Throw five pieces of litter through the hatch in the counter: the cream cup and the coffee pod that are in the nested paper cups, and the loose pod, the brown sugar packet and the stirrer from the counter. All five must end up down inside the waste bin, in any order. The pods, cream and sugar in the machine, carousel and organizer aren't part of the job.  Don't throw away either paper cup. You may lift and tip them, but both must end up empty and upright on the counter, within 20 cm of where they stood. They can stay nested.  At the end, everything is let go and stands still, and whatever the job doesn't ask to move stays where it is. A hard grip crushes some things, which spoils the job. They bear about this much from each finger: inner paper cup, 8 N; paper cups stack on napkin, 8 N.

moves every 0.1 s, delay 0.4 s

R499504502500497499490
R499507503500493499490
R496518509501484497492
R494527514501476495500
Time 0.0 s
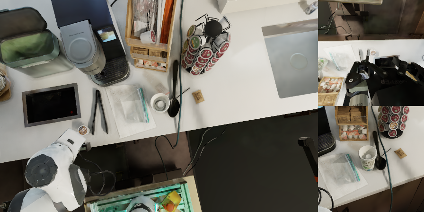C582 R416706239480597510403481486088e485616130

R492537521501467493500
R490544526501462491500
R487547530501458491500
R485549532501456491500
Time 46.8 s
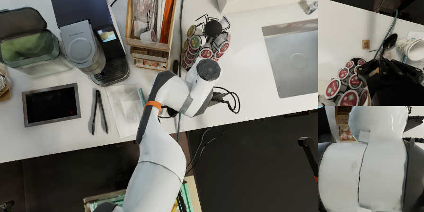C582 R534725297498600504405499467000e486621192

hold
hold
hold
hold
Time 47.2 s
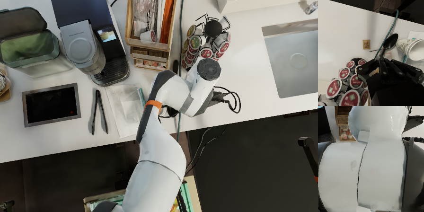C582 R534725298498600504405500467000e486621193

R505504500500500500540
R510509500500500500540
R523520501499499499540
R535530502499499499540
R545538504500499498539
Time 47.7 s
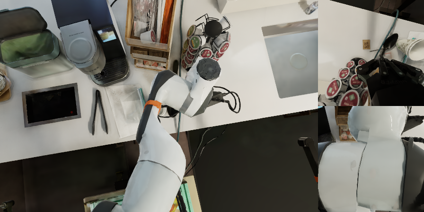C582 R534725298498600504405500467001e485621193

R550543506500499497530
R543546507500499497522
R534547507500498498513
R521540508
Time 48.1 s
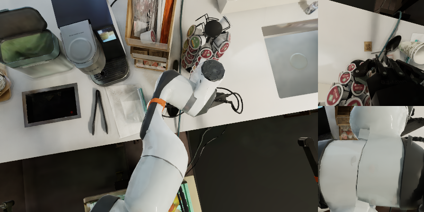C582 R539730297498600503406499467032e486623196

R511532508
R505519508
R503509507
R502502505
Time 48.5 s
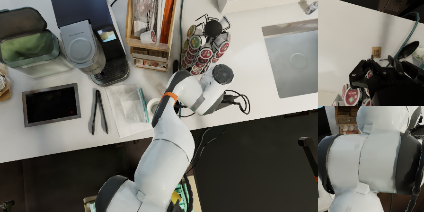C582 R551743296500600502406500466058e489629205

R502499504
R502499503
R502500503
R502500502
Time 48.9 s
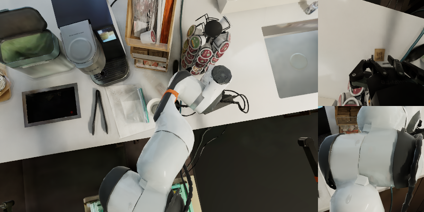C582 R552750297500600501406500465058e490633209

R501500501
hold
R498499500
R498499499
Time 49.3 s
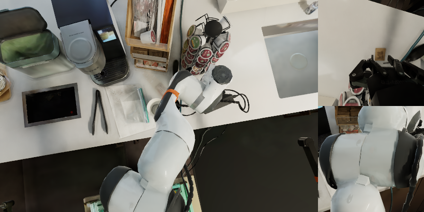C582 R553750298500600502406501465058e490633209

R498498499
R499498498
R499498498
R499499498
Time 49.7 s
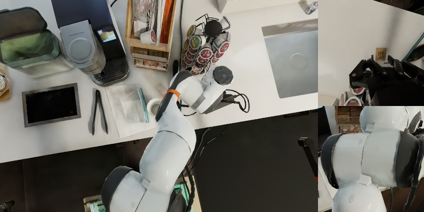C582 R553750298500600503406501465058e491633209

R499500498
R499500498
R499501497
R499501497
R499501497
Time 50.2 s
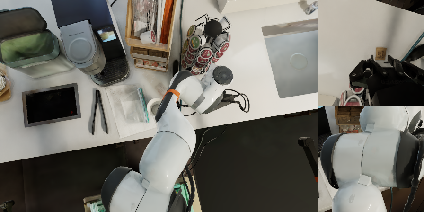C582 R553749299500600503406501465058e491633209

R499500498
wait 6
R499507499
R498513499
R497518499
R498521501500501500500
R499520503
R501520504
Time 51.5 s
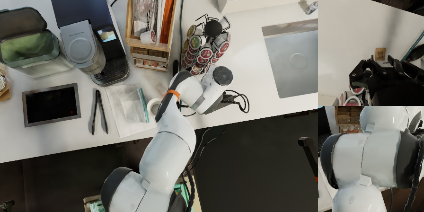C582 R553750298500600503406500465058e491633208

R503519506
R503519506
R503520507
R504517507
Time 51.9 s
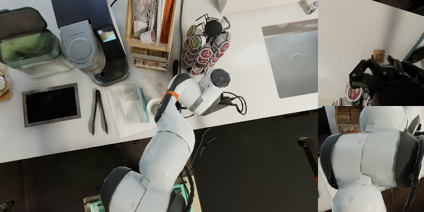C582 R551754296499600502406500465058e491633209

R504515507
R504512506
R505511506
R505510506
